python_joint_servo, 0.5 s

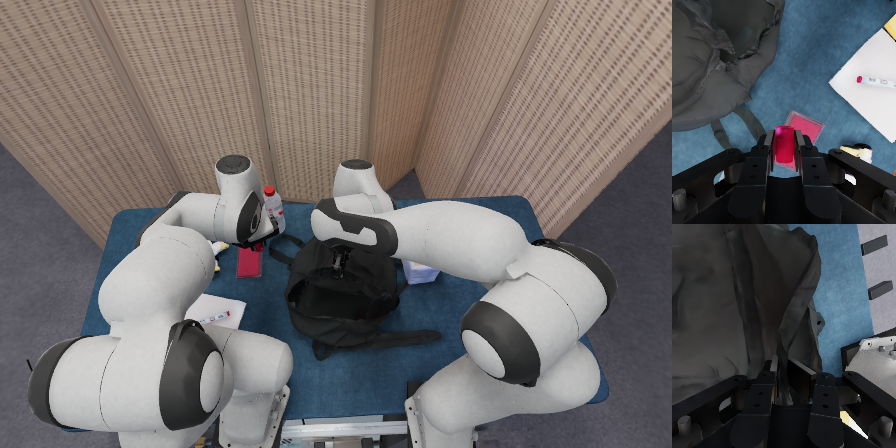R joints 34 -9 5 -141 18 118 86, 276 48 216, -34 7 -94, -92 20 35, 8. L joints -6 -34 11 -162 8 128 99, 332 278 231, 0 0 -100, -57 82 0, 16. Camera -185 29 1160, 54 4 -84, 9 -100 1
right.servo_j([0.596, -0.152, 0.084, -2.455, 0.320, 2.051, 1.500])
right.gripper.move(0.008)
left.servo_j([-0.102, -0.599, 0.195, -2.834, 0.143, 2.242, 1.724])
left.gripper.move(0.016)

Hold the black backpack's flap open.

right.servo_j([0.503, 0.214, -0.004, -2.057, 0.410, 1.649, 1.356])
right.gripper.move(0.000)
left.servo_j([-0.102, -0.599, 0.195, -2.834, 0.144, 2.242, 1.724])
left.gripper.move(0.000)
